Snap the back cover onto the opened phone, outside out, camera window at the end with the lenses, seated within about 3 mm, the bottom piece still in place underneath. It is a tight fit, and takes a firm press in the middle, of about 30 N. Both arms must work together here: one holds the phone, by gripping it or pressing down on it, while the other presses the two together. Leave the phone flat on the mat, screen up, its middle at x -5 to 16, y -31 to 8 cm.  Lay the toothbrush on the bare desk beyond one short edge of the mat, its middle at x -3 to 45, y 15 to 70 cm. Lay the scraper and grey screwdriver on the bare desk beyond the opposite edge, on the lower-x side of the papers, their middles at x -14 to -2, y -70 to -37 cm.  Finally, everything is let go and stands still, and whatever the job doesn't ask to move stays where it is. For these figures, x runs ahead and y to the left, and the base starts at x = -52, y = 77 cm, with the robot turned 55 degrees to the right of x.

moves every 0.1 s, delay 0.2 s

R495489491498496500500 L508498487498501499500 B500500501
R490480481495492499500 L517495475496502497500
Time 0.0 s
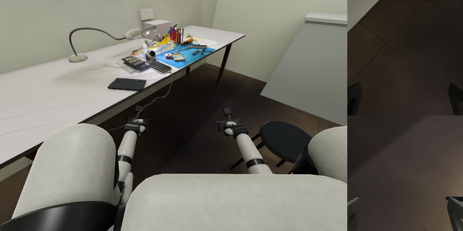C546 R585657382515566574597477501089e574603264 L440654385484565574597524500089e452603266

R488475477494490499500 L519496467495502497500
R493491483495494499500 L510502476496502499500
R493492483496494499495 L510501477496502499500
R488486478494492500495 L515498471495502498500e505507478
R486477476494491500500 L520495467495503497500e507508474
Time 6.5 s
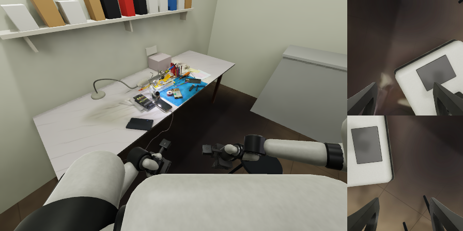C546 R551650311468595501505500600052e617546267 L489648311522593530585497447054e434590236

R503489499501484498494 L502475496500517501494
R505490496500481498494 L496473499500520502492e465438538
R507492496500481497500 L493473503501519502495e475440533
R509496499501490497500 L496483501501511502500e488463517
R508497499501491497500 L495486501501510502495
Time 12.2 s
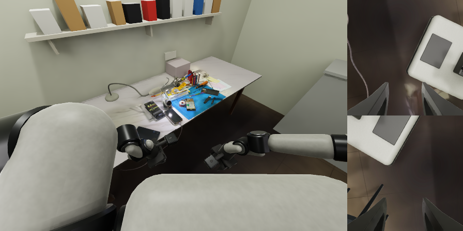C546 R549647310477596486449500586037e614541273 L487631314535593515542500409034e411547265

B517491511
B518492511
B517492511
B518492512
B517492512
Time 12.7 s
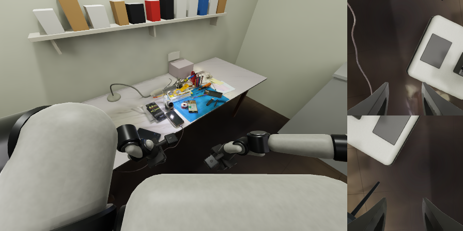C546 R552649309477596486447500585037e618543273 L491633311534593516543500410034e415549262

B517491512
B517491512
B517491512
B517491512
B517492512
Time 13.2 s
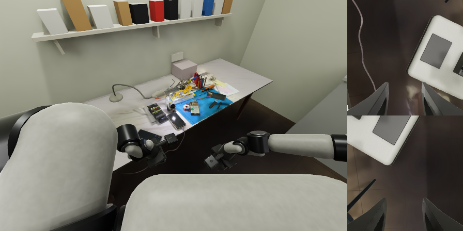C545 R552648314477596486447500585037e617542278 L490632316534593516544500410034e415548266

B517492512
B517492512
B517491511
B517491511
B517491511
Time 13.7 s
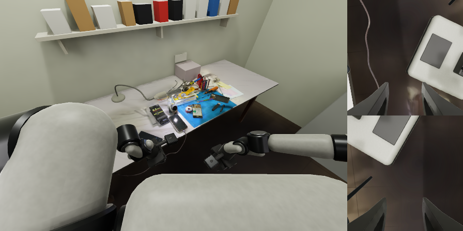C545 R548653313477596486448500585037e613547276 L487637316534593516543500410034e410553266

B517491512
B517492512
B517492512
B518492512
B517491512
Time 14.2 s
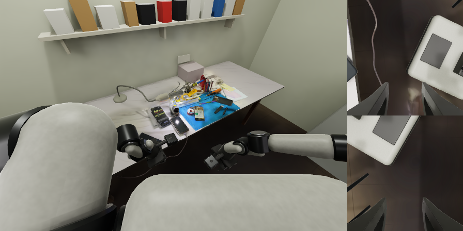C546 R548650310477596486448500585037e613544273 L487634313534593516543500410034e410550264

B517491512
B517491512
B517491512
B517492512
B517492512
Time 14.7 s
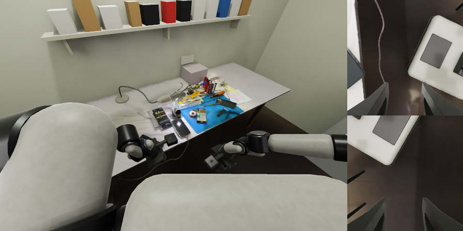C546 R550650310477596486448500585037e615544274 L488634313534593516543500410034e412550264

B517492512
B517491511
B517491511
B517491511
B517491512
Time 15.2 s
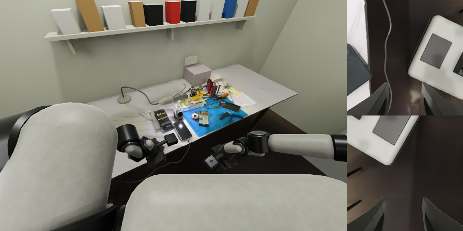C546 R548650310477596486448500585037e613545274 L486634313534593516543500410034e410550264

B517491512
B517492512
B517492512
B517492512
B517492512
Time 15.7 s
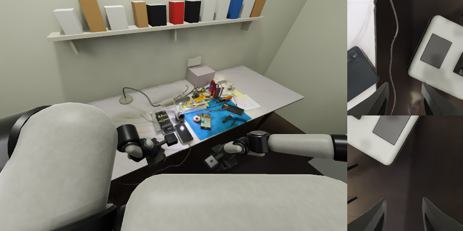C546 R544650307477596486449500586037e609544269 L483634310534593516542500409034e406550261

B517492512
B517491512
B517491512
B517492512
B517492511
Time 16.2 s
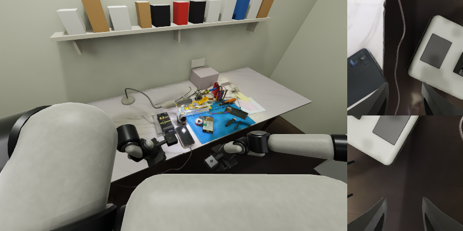C546 R550647312477596486448500585037e616541276 L489631315534593516543500410034e413547265

B517492511
B517492511
B517492512
B518492512
B518492512
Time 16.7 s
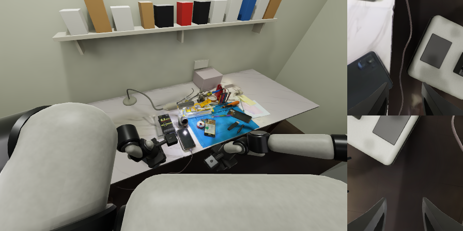C546 R548648309477596486447500585037e614542273 L487632312534593516543500410034e411548262

B518493512
B518493512
B518493512
B518493512
B518493512
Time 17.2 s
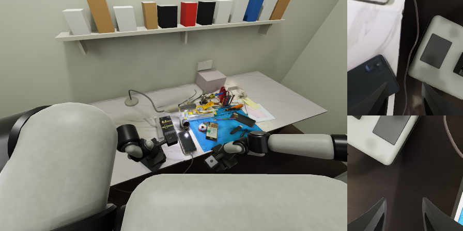C547 R552654312477596486449500586037e617548275 L491638315534593516542500409034e414554267

B518494512
B518494512
B517494512
B517493511
B518493511
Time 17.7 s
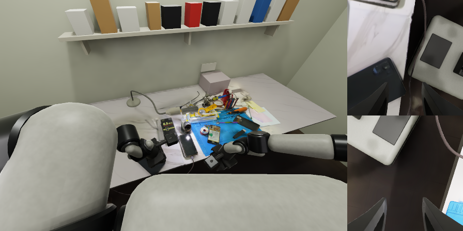C546 R548648311477596486448500585037e614543274 L487632313534593516543500410034e411548264

B518493511
B518493512
B518494512
B518494512
B518494512
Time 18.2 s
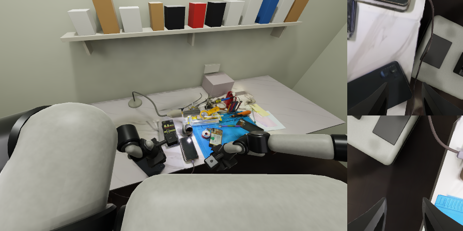C546 R548651309477596486448500585037e613545272 L487635312534593516543500410034e410551263

B518493512
B518493512
B518493512
B518493512
B518493512
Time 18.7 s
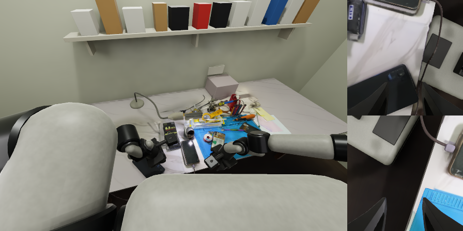C546 R547650310477596486449500586037e612544273 L485634314534593516542500409034e409550265

B518493512
B518493512
B518493512
B518494511
B518494511
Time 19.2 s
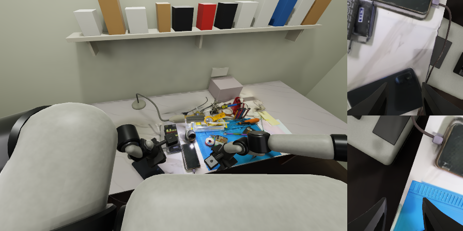C547 R546648307477596486448500585037e611542271 L484632310534593516543500410034e408548261

B518494512
B518493512
B518493512
B518493512
B518493512
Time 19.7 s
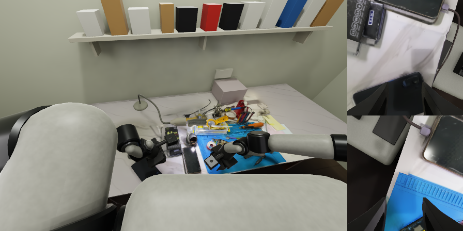C546 R544648306477596486448500586037e609542269 L483632309534593516542500409034e406548260

B518493512
B518493512
B518493512
B518493512
B518493511
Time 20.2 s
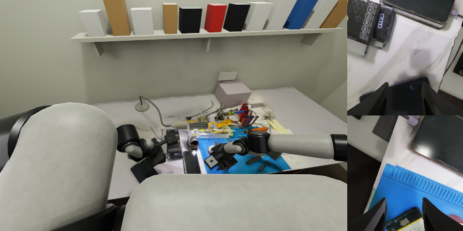C546 R550649312477596486448500586037e615543275 L489633315534593516542500409034e412549266

B518493511
B518493511
B518493512
B513495508
B509497505
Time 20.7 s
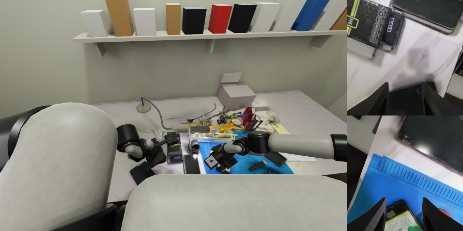C546 R551650309477596486448500586037e616544271 L489634312534593516543500409034e413550263

hold
hold
hold
hold
hold
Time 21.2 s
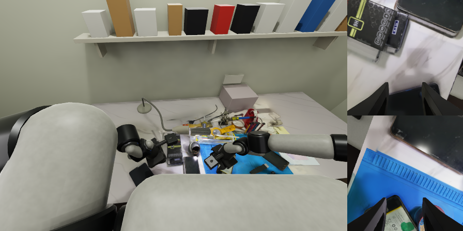C546 R550650307477596487449500586037e616544269 L489634311535593515541500409034e413550262

B501496500
B501491500
B501486500
B500483500
B499481500
B499481500
B499481500
B499481500
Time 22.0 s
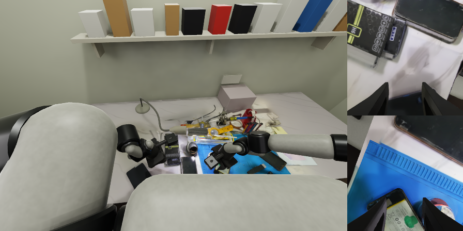C546 R551649307477596486449500586037e616543270 L489633311535593515542500409034e413549262

B500481500
B500481500
B500480500
B499480500
B499480500
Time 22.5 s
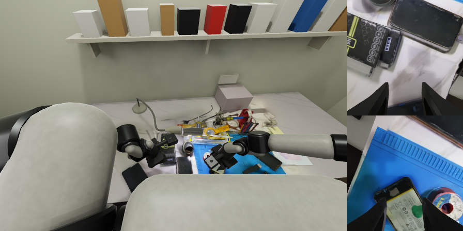C546 R550651310477596487450500586037e615545272 L489635314535593515541500409034e412551266

B499481501
B499481501
B499481500
B500481500
B500481500
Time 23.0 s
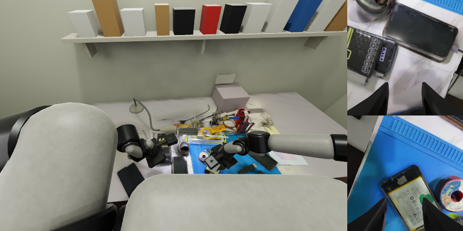C546 R550649308477596486449500586037e615543270 L489633311535593515542500409034e412549263

B500481500
B499481500
B499481500
B499480500
B499480500
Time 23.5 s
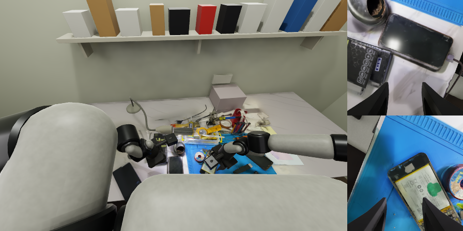C546 R550649306477596486449500586037e615543269 L489633310535593515542500409034e412549261

B499480500
B499481500
B500481500
B500481500
B500481500
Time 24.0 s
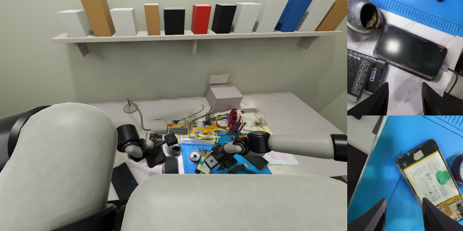C546 R550649307477596486449500586037e615543270 L489633311535593515542500409034e412549263

B499481500
B499481500
B499481500
B499481500
B500481500
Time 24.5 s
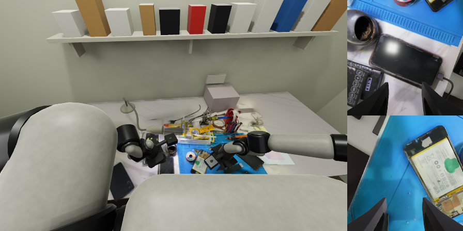C546 R548650309477596487449500586037e613545271 L487634313535593515541500409034e410550265

B500481500
B500480500
B499480500
B499480500
B499481500
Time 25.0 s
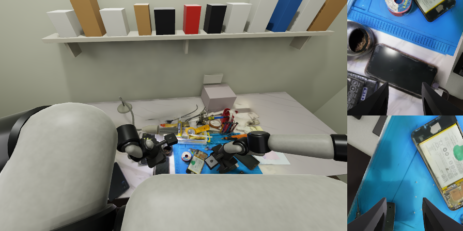C546 R550648308477596487449500586037e615542271 L489632312535593515541500409034e412548264

B499481500
B499481500
B499481500
B500481500
B500481500
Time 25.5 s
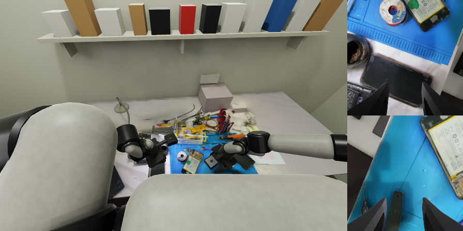C546 R551649308477596486449500586037e616543271 L490633311534593516542500409034e413549263

B500481500
B499481500
B499480501
B499480501
B499480500
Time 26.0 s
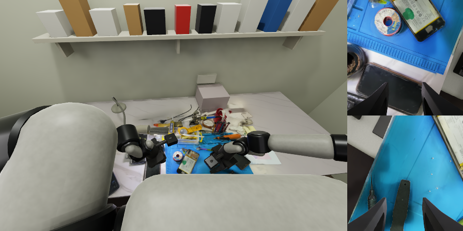C546 R551649307477596487449500586037e615543269 L489633311535593515541500409034e412549263

B500481500
B500481500
B500481500
B499481500
B499481500
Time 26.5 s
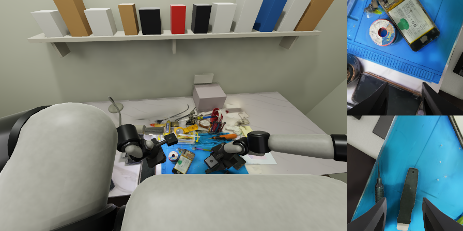C546 R551650307477596487449500586037e616544270 L490634311535593515541500409034e413550263

B499481500
B499481500
B499481500
B499481500
B500480500
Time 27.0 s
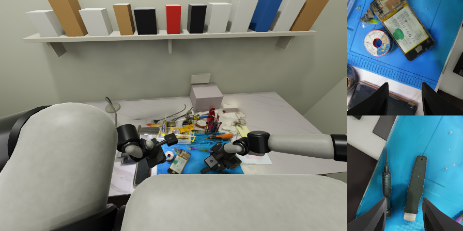C546 R552650307477596487449500586037e617544270 L491634311535593515541500409034e414550263

B500480500
B500480500
B499481500
B499481501
B499486501
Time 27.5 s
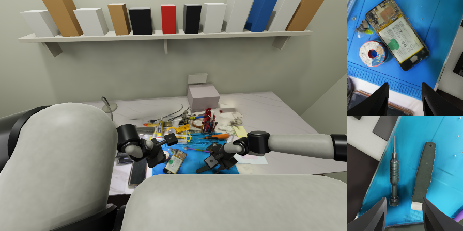C546 R550650306477596486448500586037e615544270 L488634310534593516542500409034e412550261

B500491500
hold
hold
hold
hold
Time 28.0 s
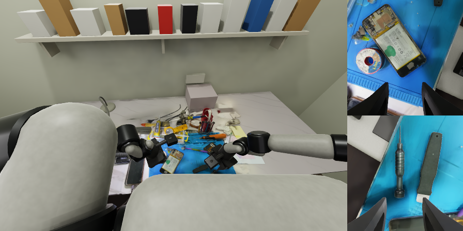C547 R548647304476596487450500587037e613542266 L487631309535593515541500409034e410547261

R496513495500501500500
R494525491
R495521490
R493519488498501501500
R494519494
R495520495
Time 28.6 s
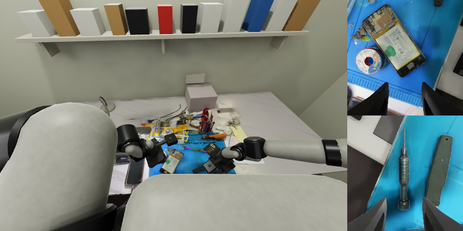C547 R547654301476596486451500587037e612546267 L487631309535593515541500409034e410547261

R496512495
R497510497
R497510499
R497511497
R497509498
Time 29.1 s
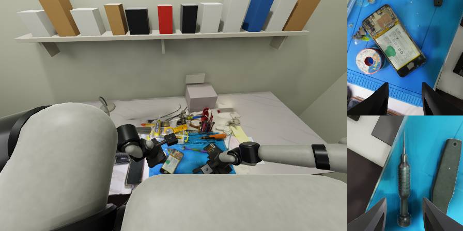C547 R546661300476596487452500588037e610551268 L487631309535593515541500409034e410547261

R498509499
R498506499
R498506499
R498507500
R498507499
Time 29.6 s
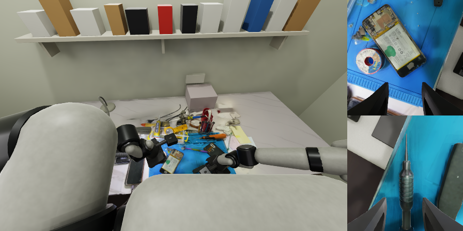C547 R545664299476596486452500587037e609554268 L487631309535593515541500409034e410547261

R498503500
hold
hold
hold
hold
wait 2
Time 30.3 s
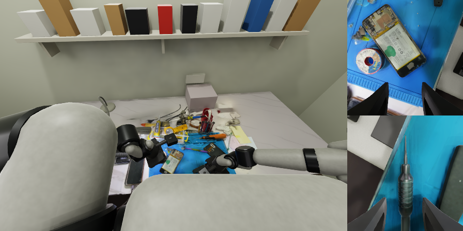C547 R544666299476596487452500588037e609555269 L487631309535593515541500409034e410547261

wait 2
R500500500500500500492
R500500500500500500492
R500499500500500500485
R500499500500500500485
R500499500500500500486
R500499500500500500490
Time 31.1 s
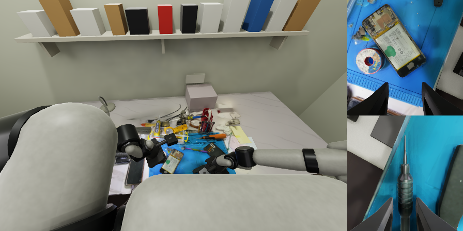C547 R544666299476596487452500588015e609556269 L487631309535593515541500409034e410547261

R500499500500500500490
R500499500500500500494
R500499500500500500494
R500484500500500500494
R500469500
